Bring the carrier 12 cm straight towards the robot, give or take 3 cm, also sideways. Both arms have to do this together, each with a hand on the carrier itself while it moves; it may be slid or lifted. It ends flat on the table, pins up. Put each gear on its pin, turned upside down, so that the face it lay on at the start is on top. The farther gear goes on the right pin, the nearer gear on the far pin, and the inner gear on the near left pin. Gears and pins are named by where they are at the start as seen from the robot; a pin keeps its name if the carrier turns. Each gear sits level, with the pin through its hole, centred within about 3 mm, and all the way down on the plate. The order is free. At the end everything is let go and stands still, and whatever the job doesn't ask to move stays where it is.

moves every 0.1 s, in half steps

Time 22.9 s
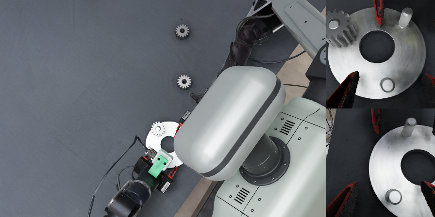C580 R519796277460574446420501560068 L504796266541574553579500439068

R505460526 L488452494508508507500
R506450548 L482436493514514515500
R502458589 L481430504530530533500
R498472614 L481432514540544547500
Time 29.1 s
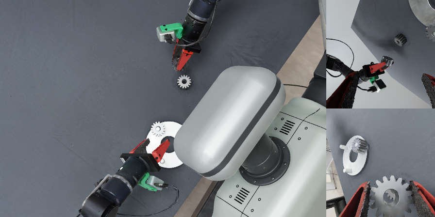C580 R511777329463565434485566574042 L499763277553548570429570506068

R478460381452550456490
R484474382450550453490
R487482382448550451490 L500502500
R484480382448552454490 L501502502
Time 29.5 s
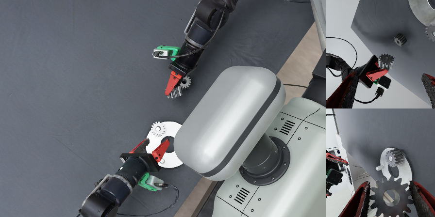C580 R507773308455556430541582540042 L499763277553548570429570506068

R485480384450550457490 L512510513
R486478385452546459490 L524516525
R492480409464530472490 L538526537
R497482432477518482490 L545532544
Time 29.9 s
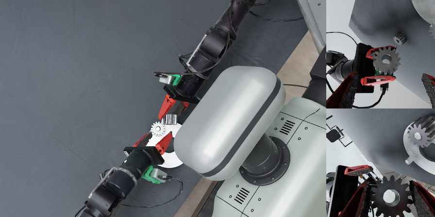C580 R505771290448549430570571498042 L502766283551548571428569505068

R498488467488508491490 L542528536
R500490483 L536518525
R500492493 L523510510
R499492496 L511506502
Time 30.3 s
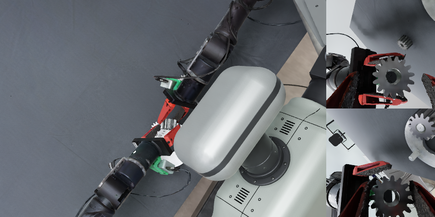C580 R505771288447549430572570495042 L507768288552547571429570506068

R501492494 L503506498
R501490494 L500504497
R499492496 L503504498
R499494496 L503504498
R499496498 L503504498
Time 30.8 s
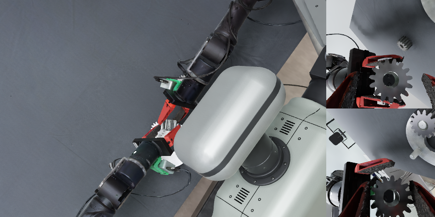C580 R505770287448548430571570494042 L507769287553547571429570506068

hold
hold
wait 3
L502500499500500500460
L503498498500500500460
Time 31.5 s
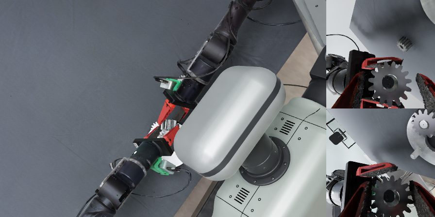C580 R504770287447548430571570495042 L507769287553547571429570506048

L503500498499500498460
L499502498500500500460
L499502498500500500460
L500500500499500498460
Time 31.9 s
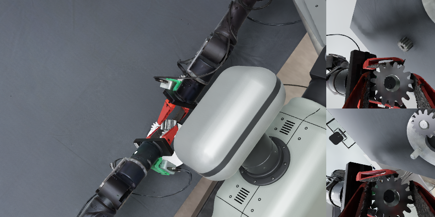C580 R505770287448548430571570495042 L508769287553547571429570506042

hold
hold
hold
hold
R500500500501500502527
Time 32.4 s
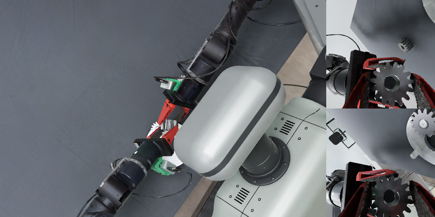C580 R505770287448548429571570494044 L508769287553547570429571506042

R500500500501500502527
R500500500500500500523
R501508504500502497506 L503494500
R499508506 L503494500
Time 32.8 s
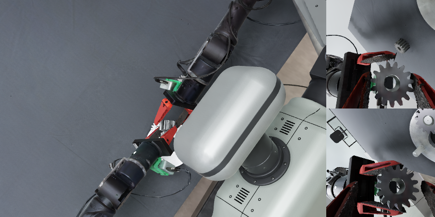C580 R505769286447546429570571495068 L507770287552549570429571504042

R501506504 L503494500
R502506503 L503496500
R506500508 L498494494
R510494513 L492490489
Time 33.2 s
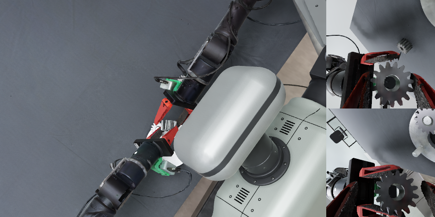C580 R505769287447547429570571494068 L508769287554548570430571506042

R518490531509492508500 L487488480494492495490
R524486542515484516500 L481486474487484490490
R520494557530470530500 L492494479474468475490
R520504560544456545500 L502504486461454462490
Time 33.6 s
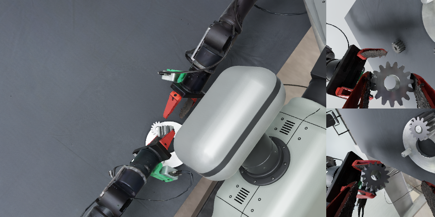C580 R510768294453549427554582520068 L505768283548551572443580481042

R514508562547450550500 L516508488458452457490
R514510562549448548500 L527510490454450452490
R514512562549448548500 L532510493454448449490
R514512562548448551500 L535508496456450451490
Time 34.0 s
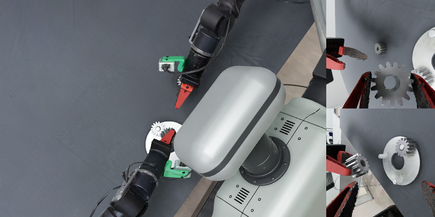C580 R513770304462558428503578562068 L508770280538560570491578438042

R516520561548448551500 L536512495456450451490
R517526562550450550500 L533516498456450451490
R517534560550450550500 L533524498456450451490
R517536560551448552500 L533530498454450449490
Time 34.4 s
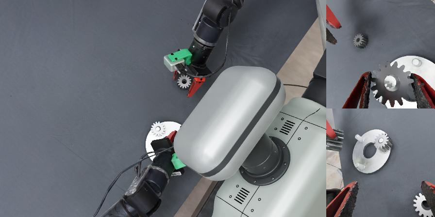C580 R516775316463568437448541575068 L513775279536569563545546424042

R518540557548450547500 L535532496456450451490
R521542554542454543500 L530536497454450452490
R517544540530468530500 L527540500464462462490
R515544526518484517500 L522542503475474474490
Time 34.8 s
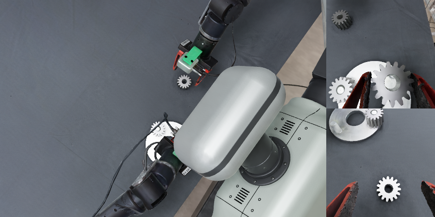C580 R518783325460574445421503561068 L518781278539574555577507436042

R507534510508494507500 L515542504485484486490
R505524504 L512538506494496495490
R501512502 L509526506
R502506499 L506516505
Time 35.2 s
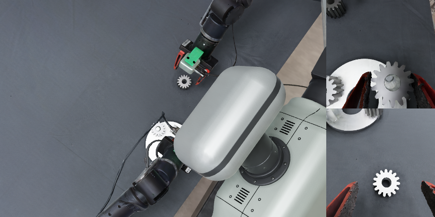C580 R519787326460574447420500560068 L520787278540575553580500440042

L505508504
L502506503
L500504503
L500504503
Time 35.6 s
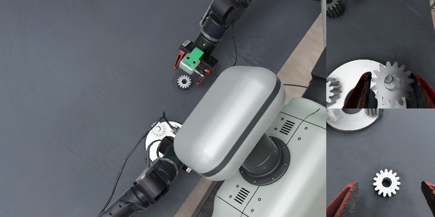C580 R519787326460574447420500560068 L521788279540575553580500440042

hold
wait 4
R494516492 L498504501
R489532486 L501506502
R487548480 L502508503
